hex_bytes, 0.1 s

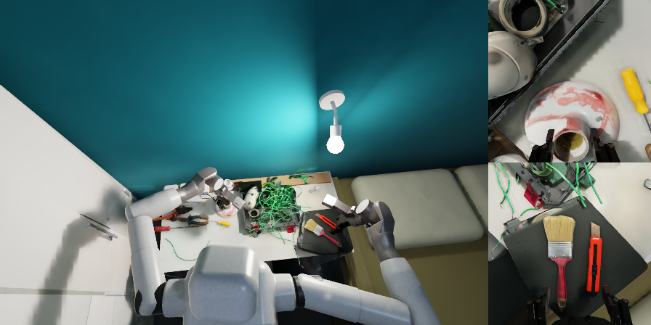R 413 1104 266, -18 98 6, 61 7 79, 69. L -97 1228 411, 16 98 -13, -61 0 -79, 45. Camera 1265, 0 88 47, 100 0 0

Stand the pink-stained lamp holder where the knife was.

8008008008008008000028027FC7FE800800800FFF
